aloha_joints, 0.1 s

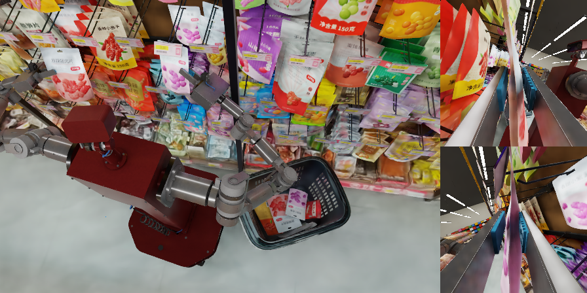R joints 144 -61 27 99 4 13 -96, 397 -52 1111, 31 90 32, 90 -17 -41, 18. L joints -43 -14 61 -71 -8 -102 -92, 294 497 1066, 32 -91 25, -91 -22 35, 19. Torso joints 28. Base. Head 19 26. Camera -218 -476 2044, 35 20 -92, 31 -95 -9
[-0.747, -0.250, 1.072, -1.244, -0.134, -1.787, -1.608, 0.26, 2.513, -1.072, 0.472, 1.723, 0.073, 0.230, -1.676, 0.24, 0.028, 0.000, 0.000, 0.000, 0.331, 0.455]

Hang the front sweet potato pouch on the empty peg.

[-0.736, -0.266, 1.054, -1.305, -0.119, -1.736, -1.605, 0.09, 2.497, -1.073, 0.475, 1.725, 0.068, 0.233, -1.685, 0.04, 0.028, 0.000, 0.000, 0.000, 0.330, 0.457]
